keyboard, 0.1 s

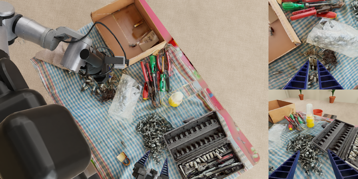R 90 1173 -24, 38 37 85, 91 0 -41, 71. L -99 1173 309, 36 93 -2, 1 -2 -100, 21. Camera 1274, 0 98 20, 100 0 0

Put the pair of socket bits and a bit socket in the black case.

L> d11 s9 e1 l1 x21
